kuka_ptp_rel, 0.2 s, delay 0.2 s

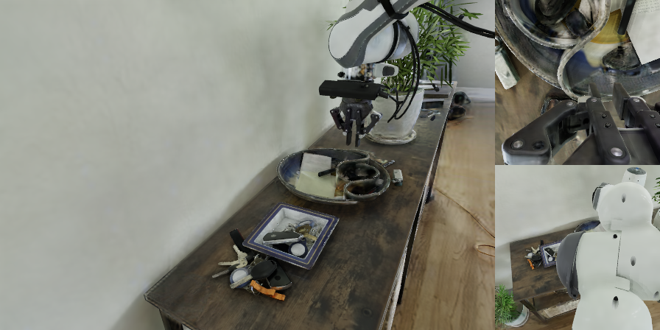R joints -20 45 -13 -81 12 125 57, 628 -371 87, 0 0 -100, 100 -7 0, 20. Camera 400 420 427, 54 -71 -45, -82 -57 -8

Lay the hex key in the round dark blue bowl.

PTP_REL {A1 -0.89, A2 -0.55, A3 -0.89, A4 -1.86, A5 0.79, A6 1.37, A7 1.04}
